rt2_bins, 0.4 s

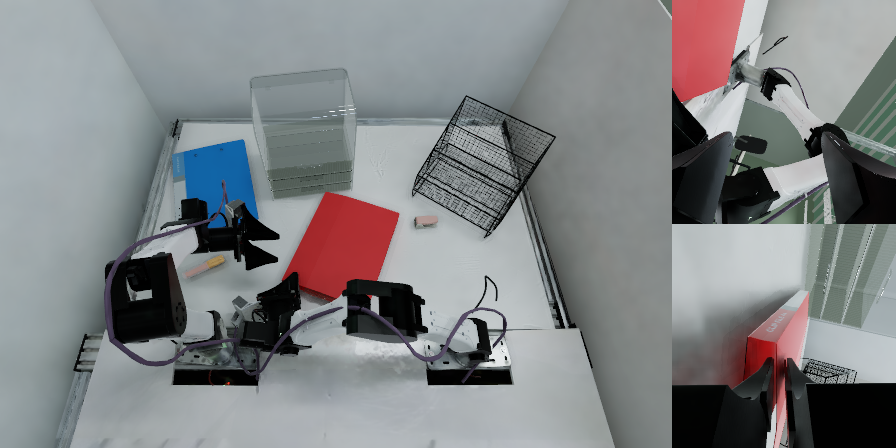R 173 132 49, 94 14 -32, 31 6 95, 7. L 208 167 171, 21 -95 -22, 34 -14 93, 71. Camera -166 17 965, 48 0 -88, 0 -100 0

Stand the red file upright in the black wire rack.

0 128 128 128 128 128 128 255 128 128 128 128 128 128 57
